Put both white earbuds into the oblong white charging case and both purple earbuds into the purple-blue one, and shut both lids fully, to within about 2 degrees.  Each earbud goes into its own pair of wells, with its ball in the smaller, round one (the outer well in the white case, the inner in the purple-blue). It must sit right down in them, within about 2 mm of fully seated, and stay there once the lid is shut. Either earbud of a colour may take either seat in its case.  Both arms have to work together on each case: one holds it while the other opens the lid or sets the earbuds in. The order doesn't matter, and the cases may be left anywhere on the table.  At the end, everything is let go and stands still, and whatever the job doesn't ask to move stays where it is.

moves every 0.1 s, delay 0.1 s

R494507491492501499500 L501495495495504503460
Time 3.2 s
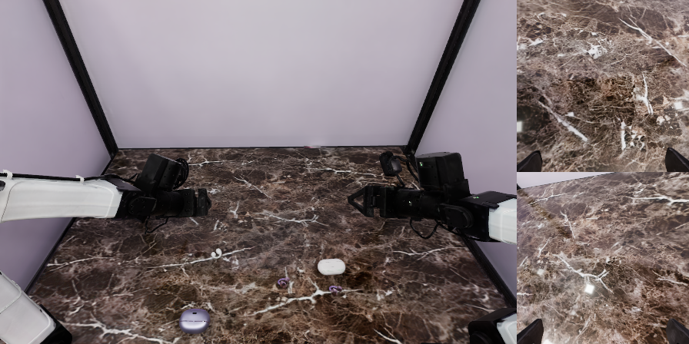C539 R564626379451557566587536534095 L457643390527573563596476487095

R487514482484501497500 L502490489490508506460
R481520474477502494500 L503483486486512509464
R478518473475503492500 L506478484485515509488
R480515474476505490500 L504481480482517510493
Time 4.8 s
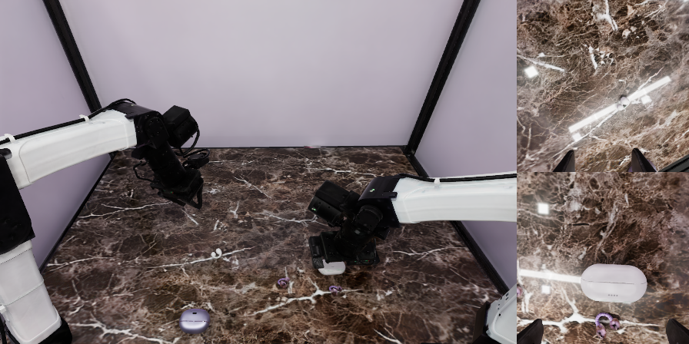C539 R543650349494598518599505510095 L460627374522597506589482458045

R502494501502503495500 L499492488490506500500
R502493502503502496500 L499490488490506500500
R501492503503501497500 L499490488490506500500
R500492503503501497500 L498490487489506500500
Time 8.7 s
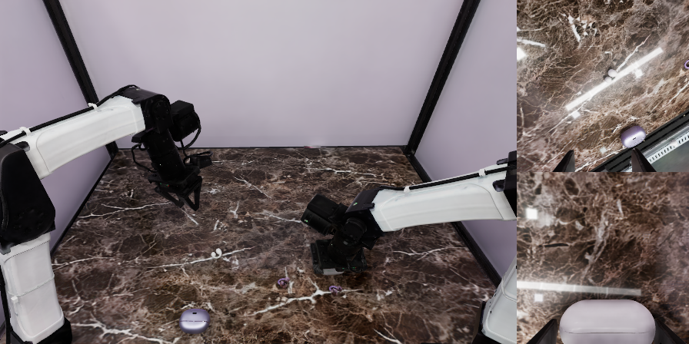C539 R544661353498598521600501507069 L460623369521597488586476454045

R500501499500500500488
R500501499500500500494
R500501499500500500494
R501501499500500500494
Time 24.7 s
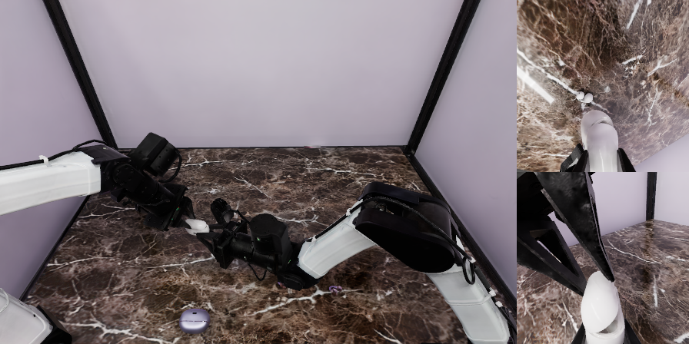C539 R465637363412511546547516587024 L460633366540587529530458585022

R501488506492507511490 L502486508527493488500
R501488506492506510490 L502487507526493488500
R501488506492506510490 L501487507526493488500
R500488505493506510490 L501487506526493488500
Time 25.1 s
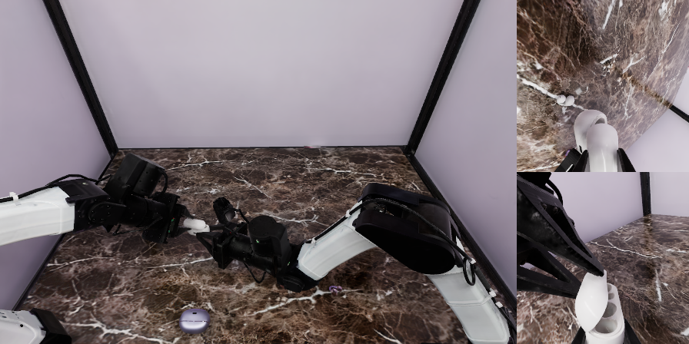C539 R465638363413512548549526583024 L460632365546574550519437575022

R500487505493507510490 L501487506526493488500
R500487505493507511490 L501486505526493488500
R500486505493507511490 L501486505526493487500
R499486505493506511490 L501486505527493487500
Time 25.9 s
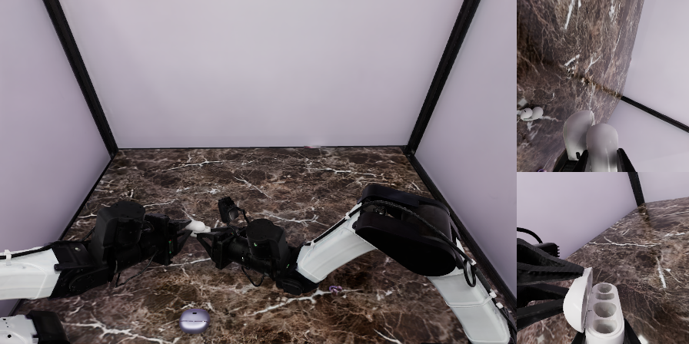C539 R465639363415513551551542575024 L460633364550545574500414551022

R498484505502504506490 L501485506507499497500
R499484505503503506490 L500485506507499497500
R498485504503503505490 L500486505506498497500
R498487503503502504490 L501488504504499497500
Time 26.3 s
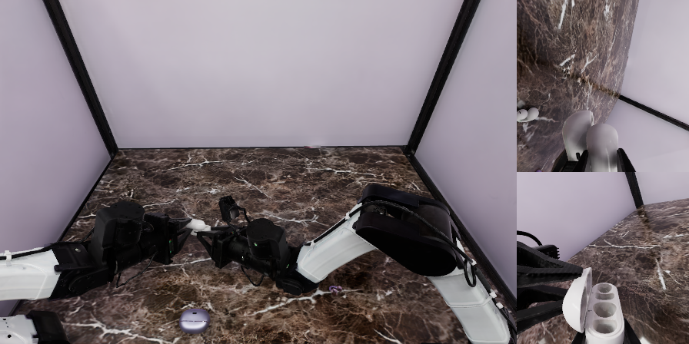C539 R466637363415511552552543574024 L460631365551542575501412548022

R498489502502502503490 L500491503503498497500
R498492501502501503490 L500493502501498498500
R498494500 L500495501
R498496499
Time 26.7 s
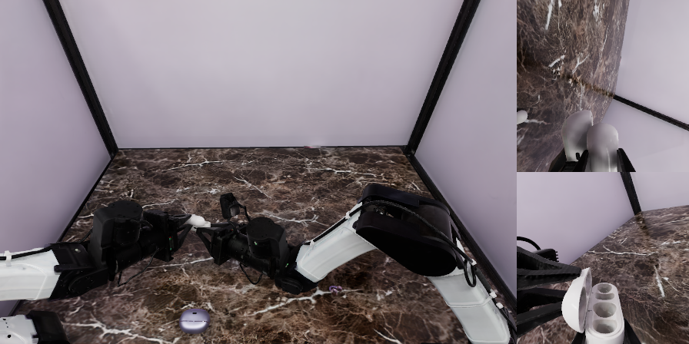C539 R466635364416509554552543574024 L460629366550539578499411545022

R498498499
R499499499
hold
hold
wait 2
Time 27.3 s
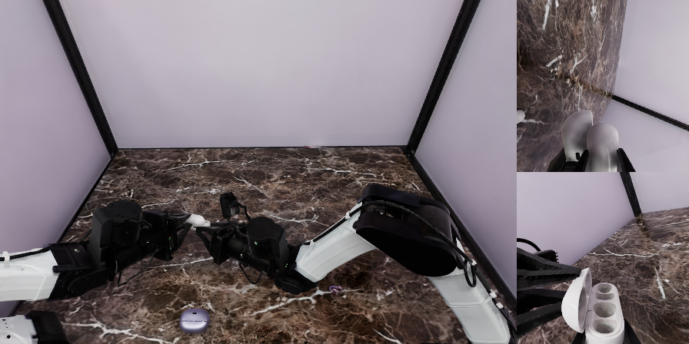C539 R465635365416508554552543574024 L460629366550538578499411545022

hold
L501502499
L501502499
L501502499
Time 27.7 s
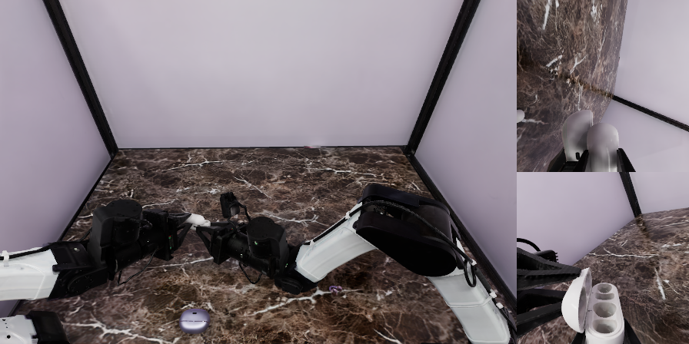C539 R465635365416508554552543574024 L460629366550539578499411545022

hold
L501502499500501500514
L501502499500501500513
L501502499500501500510
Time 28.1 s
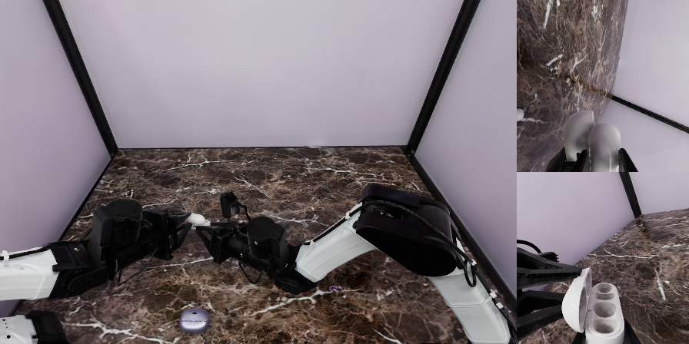C539 R465633365416506554551544574024 L460629366550538578497411546035

R499506499 L501502499
R500506500 L500502499
R500506500 L500502499
R500506500 L494497488501502504505
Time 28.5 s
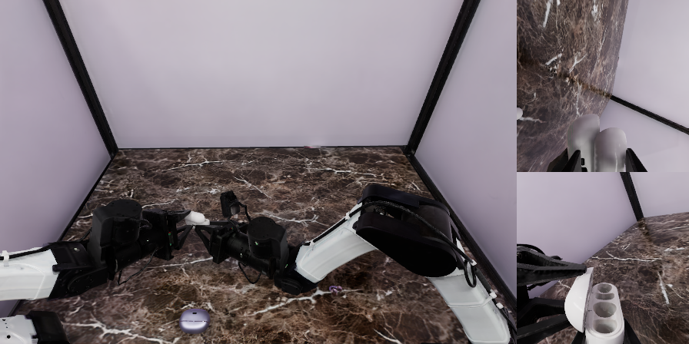C539 R465633364416505554551544574024 L460628366550538578496411546035

R500506500 L486491478502503506505
R513504492502494496490 L487491480504505512500
R526505484504489493490 L490496488505506517500
R532507482504487491490 L494509497503505520500
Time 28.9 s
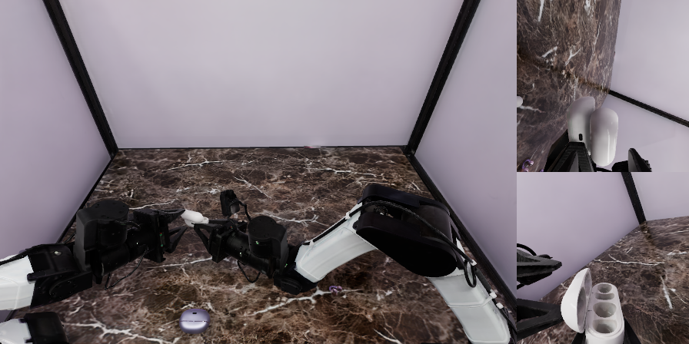C539 R466633362414505551548542577024 L458623361552537577501410543039

R538498479506485492490 L497507501504505522500
R539486480509484496490 L500498504507507521500
R537487481508485496490 L501489505509506517500
R538491477509483496490 L502489506510507518500
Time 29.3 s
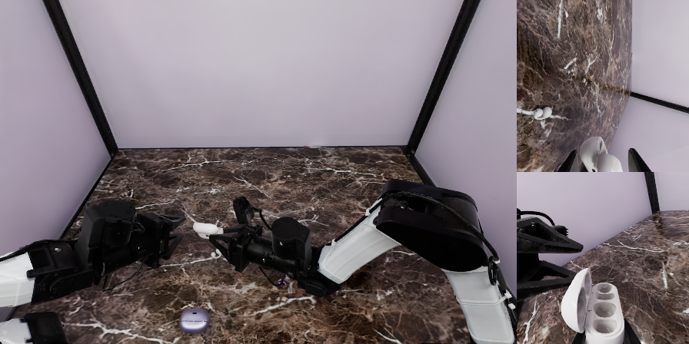C539 R477632356408507539538534586024 L458628361548547574521412542039

R539495474509482496490 L501491505509508520500
R537499476508483496490 L501491505509507518500
R537499473509482496490 L501491506509508520500
R538498472510480497490 L501492505509510521500
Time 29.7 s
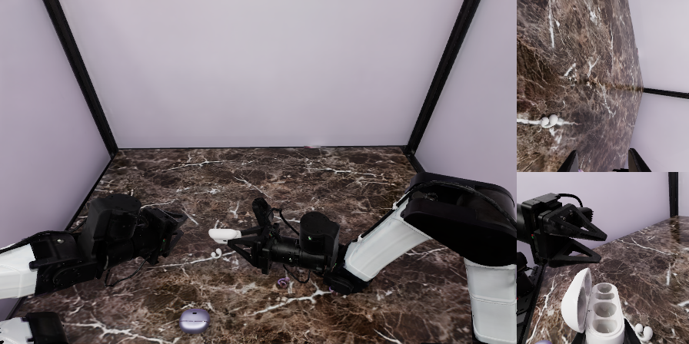C539 R486629351403505525525526593024 L458628361546551573538414535039

R533501475508483497490 L501492505508508518500
R534502474509482497490 L501491505508509519500
R535503472510480498490 L501492505509510521500
R539508468511477497490 L501492506509512524500
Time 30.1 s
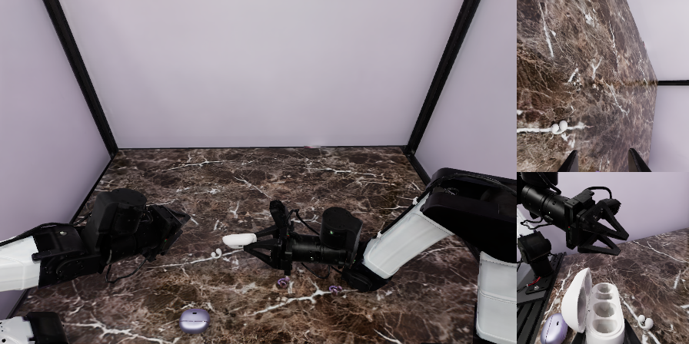C539 R495627345400503509510516598024 L459628362544555571555421527039

R540508467511475498490 L502491506510514525500
R537510468512474498490 L501491506510514526500
R534512466512473498490 L501492506510515526500
R531515466511473499490 L501493506509516526500
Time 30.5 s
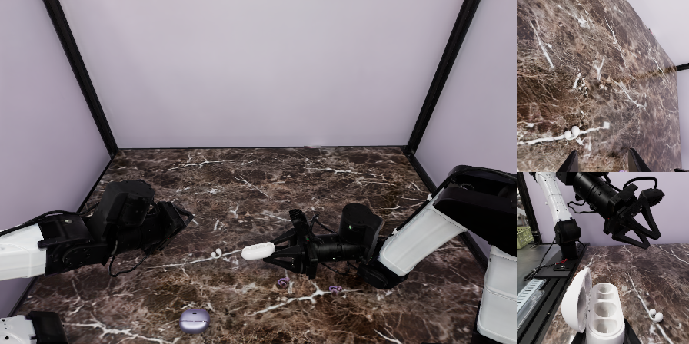C539 R504627340401502488488501599024 L460627363540560569574434514039

R530517467511473499490 L501493505508517526500
R529520467510473500490 L500493505508518525500
R529525469509474500490 L501493505507519525500
R528527470507474501490 L501495505507520524500
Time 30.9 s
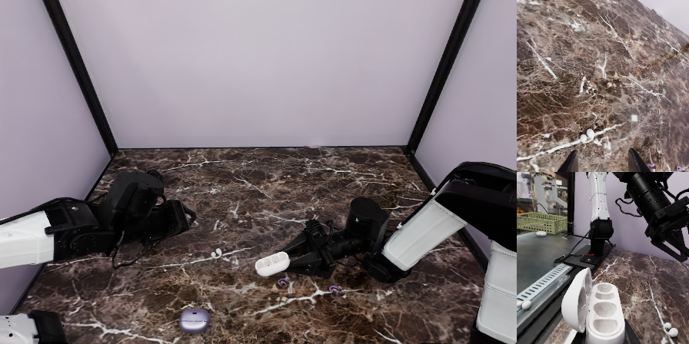C539 R510627332407500464465483592024 L460626363537566566588453498039

R528528472506475501490 L502496505506521524500
R522521479503481500490 L501497505505521523500
R515514486500488498490 L501497505505521523500
R510510492497494497490 L502497505505521522500
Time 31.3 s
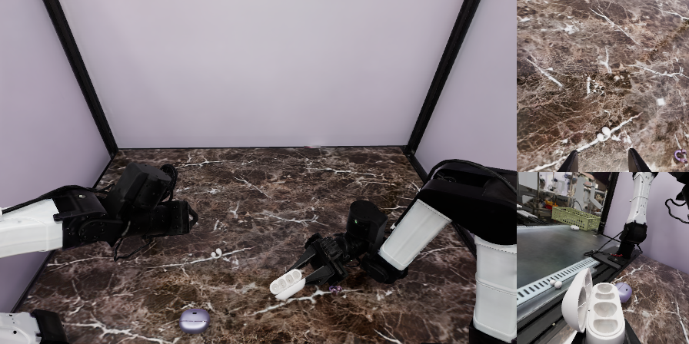C539 R516631327415500447449472581024 L461627364534571561594473479039

R507511496494497495490 L502498504505521522500
R506511498493499494490 L502498504505521522500
R505513499492500492490 L501498505505522522500
R504512499492500492490 L501499505505522522500
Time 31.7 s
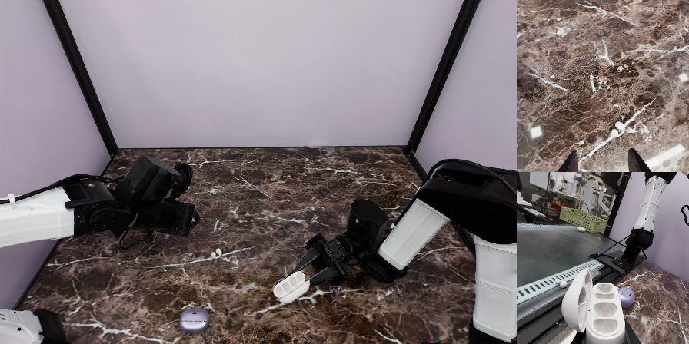C539 R517631326417500445447470579024 L462628365530576557592493461039

R503511499492500493490 L501500505504522522500
R503508498494500495490 L501500505504522521500
R503506498496500496490 L501501505504522521500
R502505497496500497490 L501501505504522521500
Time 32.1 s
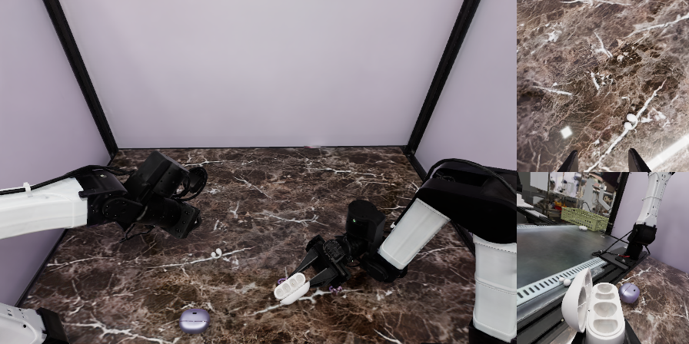C539 R517633326417501445446474580024 L462629366526580553583510445039

R502504498497500498490 L501501506504522521500
L501501506504522521500
L501502506504522521500
R500498500 L500503506504522521500
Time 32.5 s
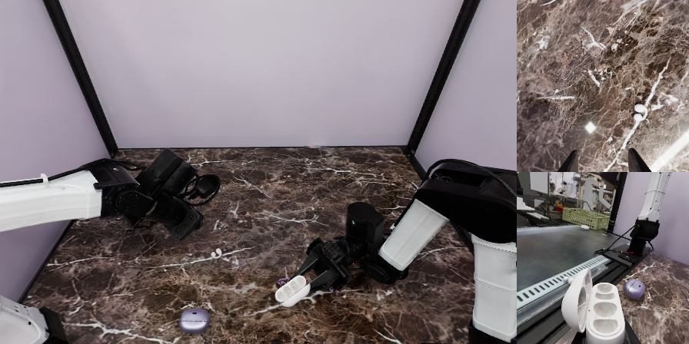C539 R518634326417501445445480581024 L463632367521585549565526428039

R500498500 L500503506504522522500
L500503506504523522500
L501503506504523521500
L501504506503523521500
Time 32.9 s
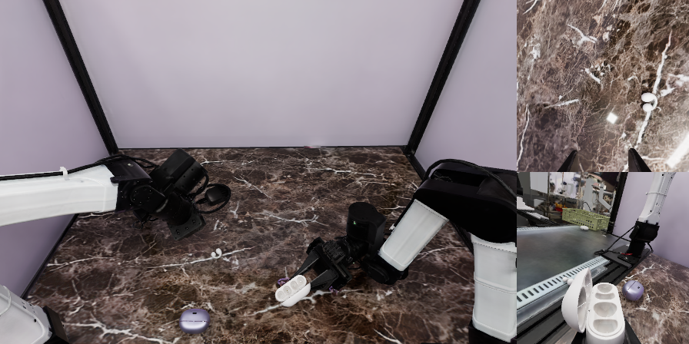C539 R518634326417501445446478581024 L463635368514588546543537417039

L500505506503523521500
L500506506503523521500
L500506505503524521500
L500507505502524521500
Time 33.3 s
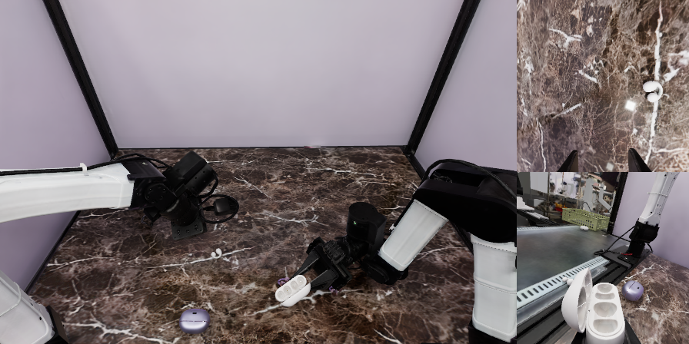C539 R518634326417501445446478581024 L463639369507589544518542411039

L501506506501524521500
L501507506500524520500
L501507505499524520500
L500508504498525519500
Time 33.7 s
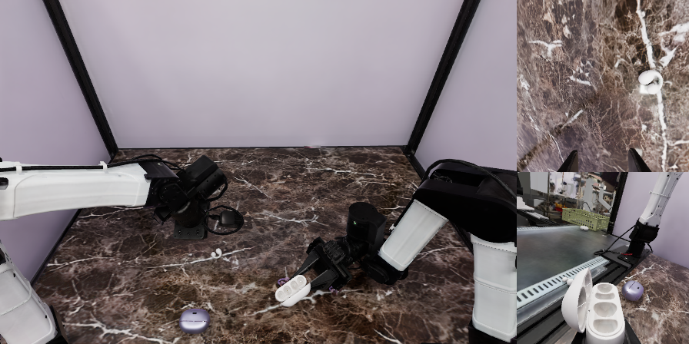C539 R518634326417501445446478581024 L464642370501591542491542410039

L500508504498525519500
L500508504497526519500
L500508504497526519500
L500508504496526519500
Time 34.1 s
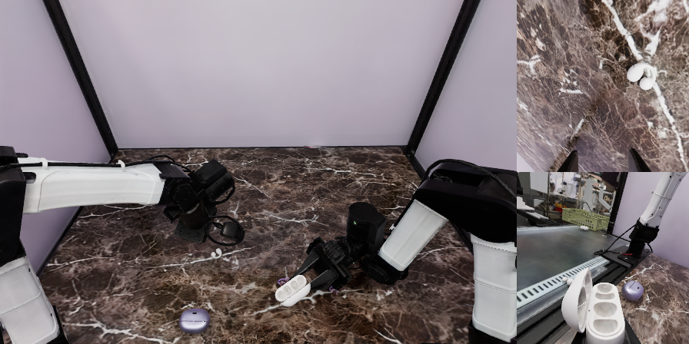C539 R518634326417501445446478581024 L465646371497592539468536412039

L500509504496526519500
L499508503495525518500
L499507503495523516500
L498505502496520514500
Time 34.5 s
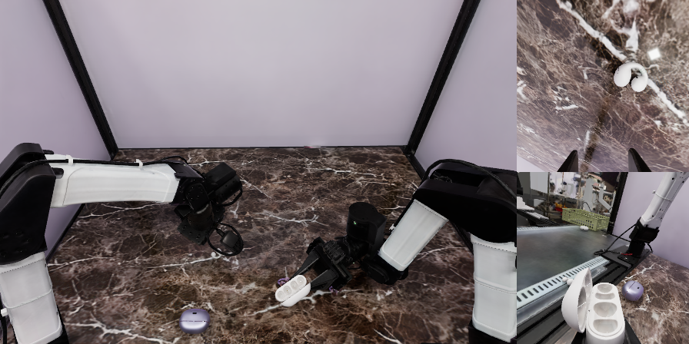C539 R518634326417501445446478581024 L466650372491593535442523422039

L498504502496519513500
L498505501496518513500
L498505502496518513500
L498503501497514511500
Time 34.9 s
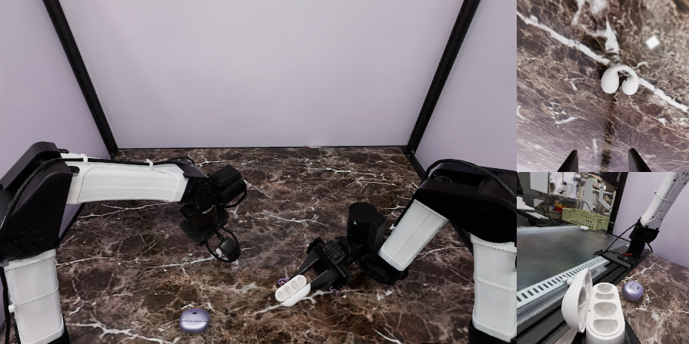C539 R518634326417501445446478581024 L466653373488594533429515432039

L497500500498510508500
L497497499499506506500
L497497499500504504500
L497496500500503504500
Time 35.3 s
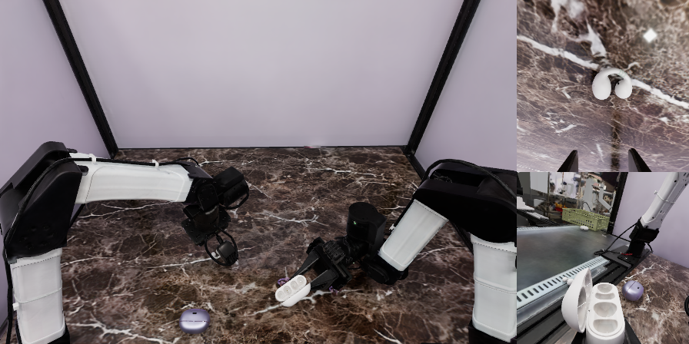C539 R518634326417501445446478581024 L466653373486594532424511436039

L497497500500502504500
L497497500500502503500
L498498500
L498501499
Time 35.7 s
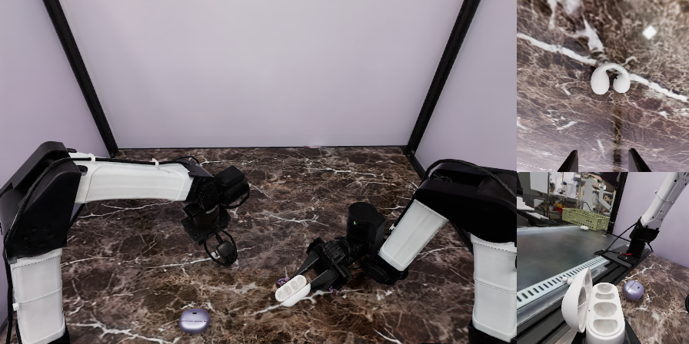C539 R518634326417501445446478581024 L466652373485593533422509438039

hold
hold
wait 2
L501503501498504503500
L501506501497509505500
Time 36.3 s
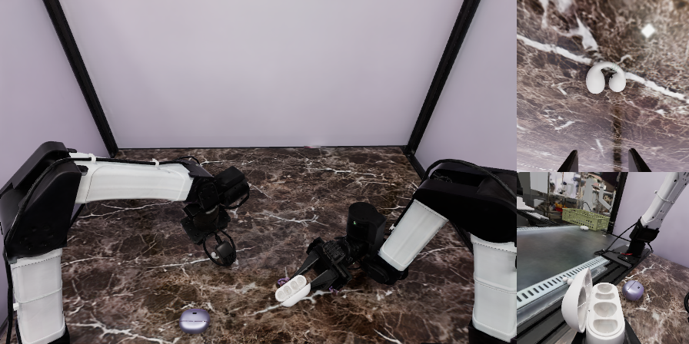C539 R518634326417501445446478581024 L465653373484593532422508438039

L502508502495512507500
L501505501497510506500
L501501501498506503500
L500498500499503501500
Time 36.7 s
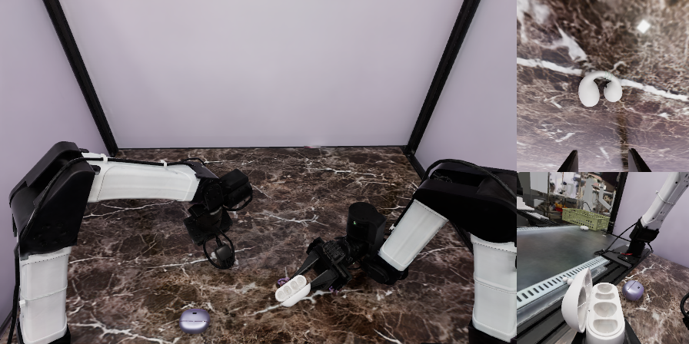C539 R518634326417501445446478581024 L466655373481593530416501445039

L500498500
L500497501
L500498501
L500498501
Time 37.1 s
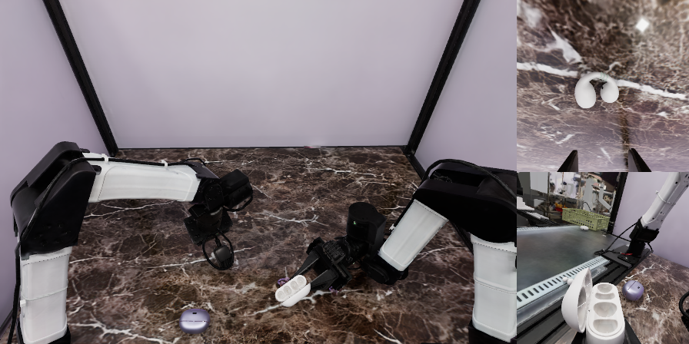C539 R518634326417501445446478581024 L466655373481593530415500447039

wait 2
L506504491500500500500
L512508484500501500500
L514511480
L513514479
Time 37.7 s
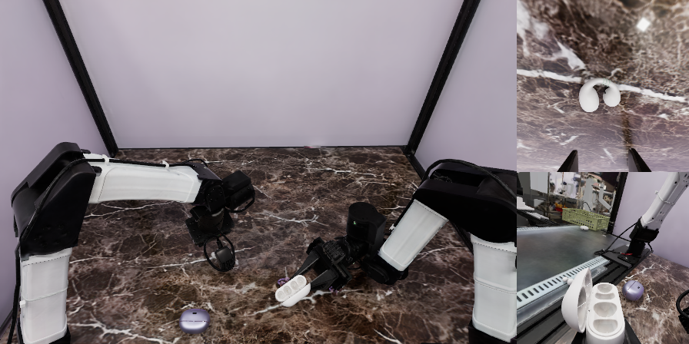C539 R518634326417501445446478581024 L469655370482593531413500450039

L507517483500498500500
L503518487
L501517488
L502516490
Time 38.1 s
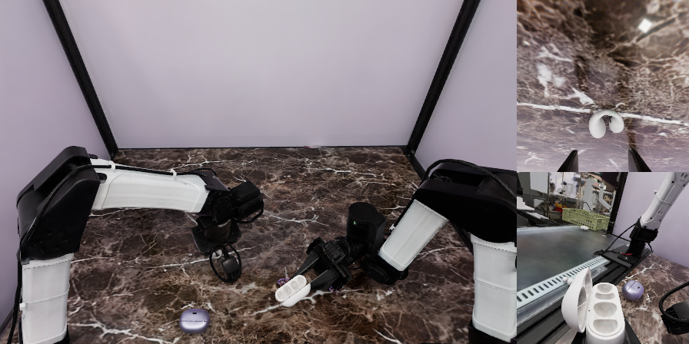C539 R518634326417501445446478581024 L472657366483594531413500451039

L501514491
L499516494
L498518495500498501500
L497519496
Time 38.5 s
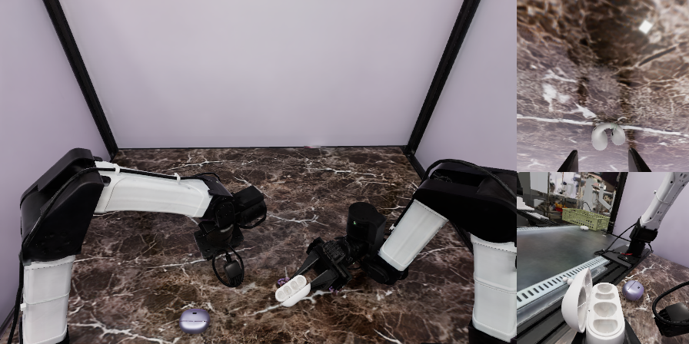C539 R518634326417501445446478581024 L473658365483594531413500451039

L497517497
L497513497
L497510497
L497510497
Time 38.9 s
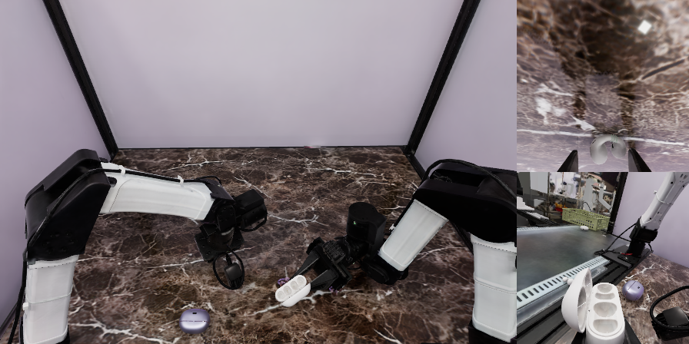C539 R518634326417501445446478581024 L473660365483594531413500451039

L496510497
L496510497
L497508497
L499505499
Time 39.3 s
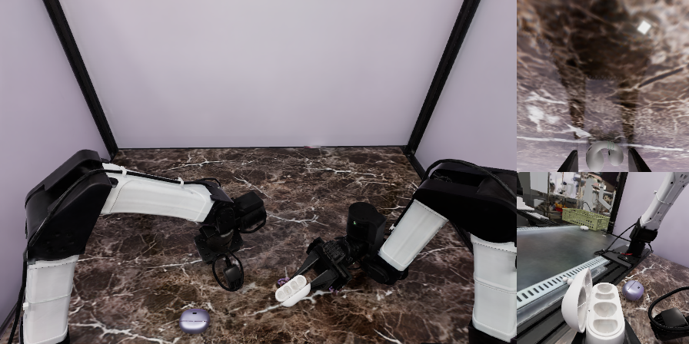C539 R518634326417501445446478581024 L472662364482594530413499450039

hold
hold
hold
hold
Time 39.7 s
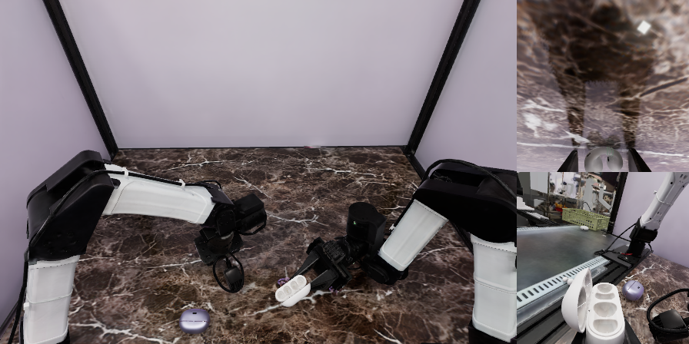C539 R518634326417501445446478581024 L472662364482593531414500449039

L499501500500500500495
L499501500500500500495
L500501500500500500494
L500501500500500499494
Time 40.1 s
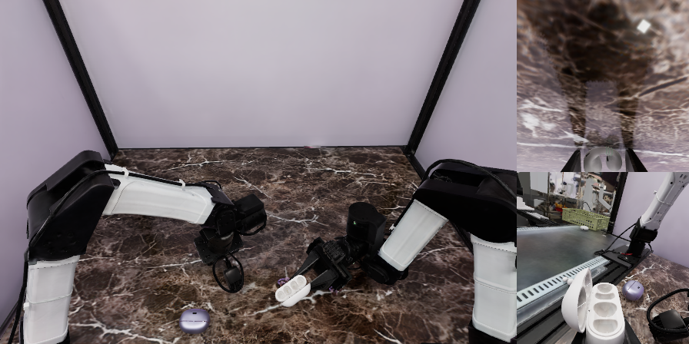C539 R518634326417501445446478581024 L472662364481593531414500449034

L500501499499500499494
L501501499499500499494
L501501498499500499494
L502501498499500499494
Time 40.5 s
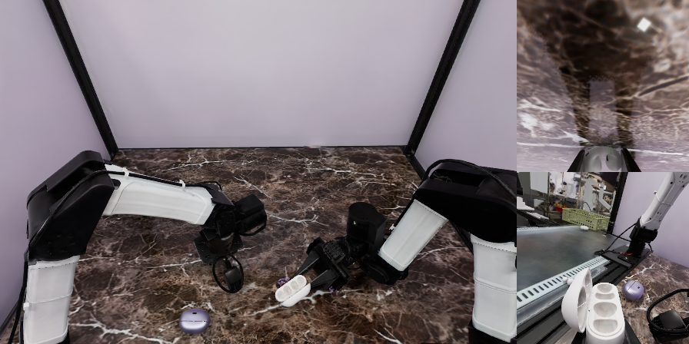C539 R518634326417501445446478581024 L472662364481593532414499449027

L501501499499500499494
L501501499499500499495
L502501499499500499495
L502501498499500499507
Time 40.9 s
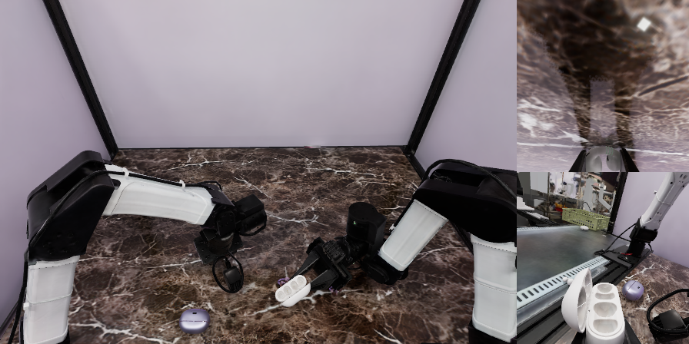C539 R518634326417501445446478581024 L472662364481593532414499449026

L502501498
L501501499
hold
L501501499
L502501498
L502501498
L502501498
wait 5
R501498500502500499490 L503487497497500498500
R502497500504500498490 L505474495495501497500
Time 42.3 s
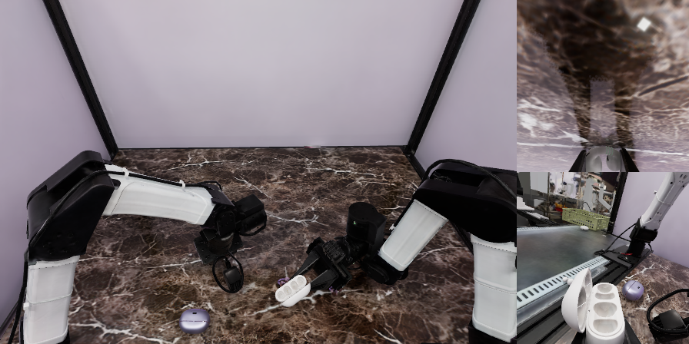C539 R518634325417501445446479581024 L472662364481593532414499449026

R501496500504500498490 L511467487488502493500
R501494501504500500490 L517461482483503490500
R499497502 L518458480480504489500
R498499503 L517458478479505488500
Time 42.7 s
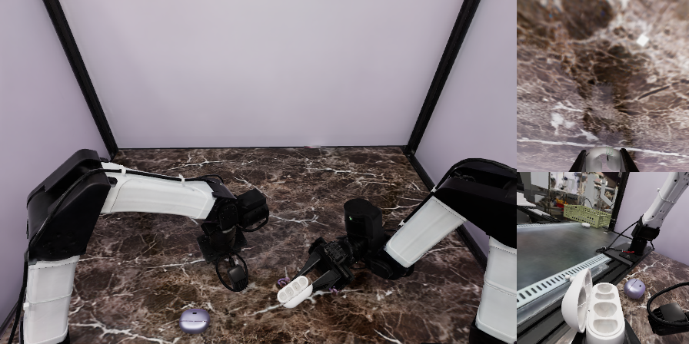C539 R519634325417504444445478581024 L477659360489598519413500450026

R498497503 L515458476478506488500
R497495503 L515459474477507488500
R497494503 L516459473477507487500
R497494503 L516460473477507486500
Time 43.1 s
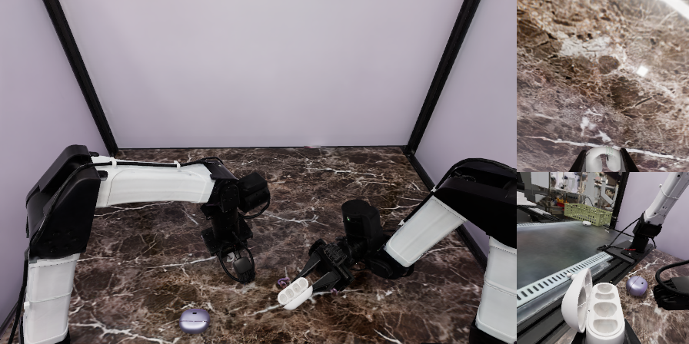C539 R518634325417505444445479580024 L484651354502600499412501453026

R498495502 L515463471477507486500
R499496501 L515465470476507486500
R500497501 L516465470476507486500
R500498501 L517466471476507485500
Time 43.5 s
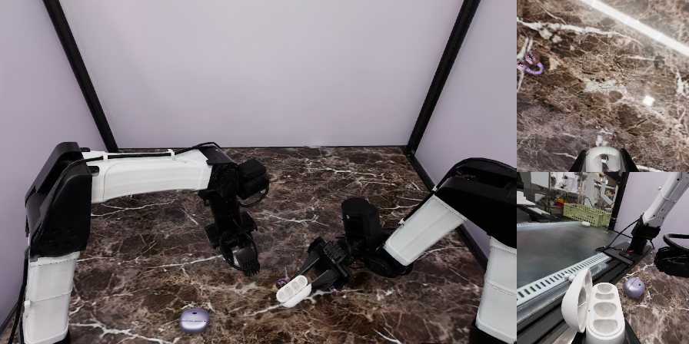C539 R518633325417504444445477580024 L490644348516596478410505456026

L516467471475506485500
L516467470475506484500
L517466471475505484500
L518464471476504483500
